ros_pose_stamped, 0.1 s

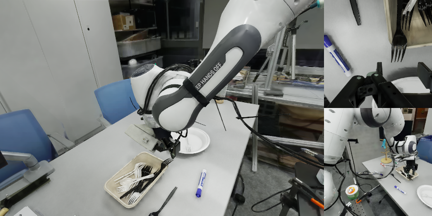R 629 12 107, -5 -21 -98, 98 -22 0, 57. Camera 365 404 535, 52 -73 -44, -83 -55 -7
pose: {position: {x: 0.6291, y: 0.0115, z: 0.1073}, orientation: {x: 0.776, y: 0.621, z: -0.085, w: 0.070}}
gripper: {position: 0.0567}

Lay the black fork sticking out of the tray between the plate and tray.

pose: {position: {x: 0.6344, y: 0.0057, z: 0.0973}, orientation: {x: 0.776, y: 0.621, z: -0.084, w: 0.069}}
gripper: {position: 0.0571}
